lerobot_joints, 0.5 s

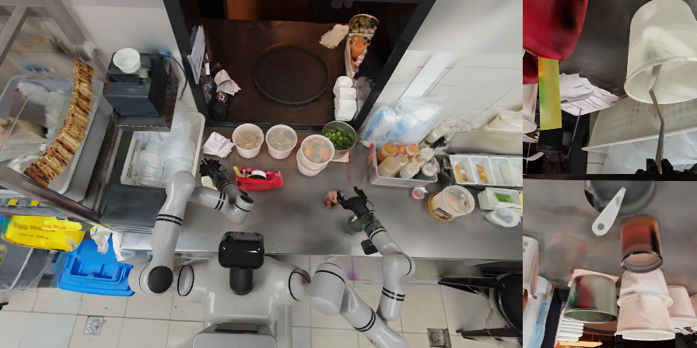R joints -31 83 -56 -121 -85 -59 -35, 334 -372 200, 84 23 -50, -30 95 -7, 62. L joints -93 -96 162 91 135 111 -138, 460 187 161, 71 54 -45, -61 79 -1, 8. Camera -35 -42 1185, 40 0 -92, 3 -100 2
{"right_j1.pos": -30.6, "right_j2.pos": 83.2, "right_j3.pos": -56.2, "right_j4.pos": -120.9, "right_j5.pos": -85.3, "right_j6.pos": -58.9, "right_j7.pos": -34.9, "right_grip.pos": 99, "left_j1.pos": -93.4, "left_j2.pos": -95.8, "left_j3.pos": 161.8, "left_j4.pos": 91.4, "left_j5.pos": 135.1, "left_j6.pos": 111.0, "left_j7.pos": -138.1, "left_grip.pos": 13}

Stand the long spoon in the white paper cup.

{"right_j1.pos": -30.6, "right_j2.pos": 83.2, "right_j3.pos": -56.2, "right_j4.pos": -120.9, "right_j5.pos": -85.3, "right_j6.pos": -58.9, "right_j7.pos": -34.9, "right_grip.pos": 100, "left_j1.pos": -93.1, "left_j2.pos": -96.5, "left_j3.pos": 162.5, "left_j4.pos": 91.1, "left_j5.pos": 135.9, "left_j6.pos": 111.0, "left_j7.pos": -138.9, "left_grip.pos": 40}
